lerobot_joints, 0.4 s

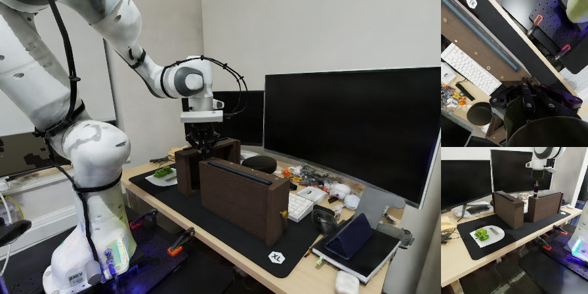R joints 5 -26 -7 -156 -5 131 -40, 373 -11 214, -1 0 -100, -66 75 0, 6. Camera -164 -589 488, 70 65 -29, 67 -74 -3
{"j1.pos": 5.4, "j2.pos": -25.8, "j3.pos": -7.0, "j4.pos": -156.0, "j5.pos": -5.5, "j6.pos": 130.7, "j7.pos": -39.8, "grip.pos": 7}

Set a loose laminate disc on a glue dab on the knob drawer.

{"j1.pos": 5.3, "j2.pos": -25.2, "j3.pos": -7.1, "j4.pos": -156.6, "j5.pos": -5.6, "j6.pos": 132.3, "j7.pos": -39.6, "grip.pos": 0}
